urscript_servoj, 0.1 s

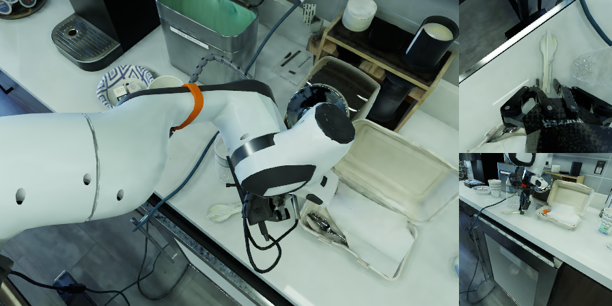R joints -17 42 -8 -81 12 110 2, 621 -241 14, -17 17 -97, 53 85 5, 42. Camera 390 -359 752, 34 31 -89, 66 -75 -1
servoj([-0.2910, 0.7269, -0.1483, -1.4157, 0.2059, 1.9252, 0.0346])
rq_move(134)

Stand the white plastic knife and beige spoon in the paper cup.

servoj([-0.2927, 0.7264, -0.1467, -1.4157, 0.2058, 1.9251, 0.0346])
rq_move(248)
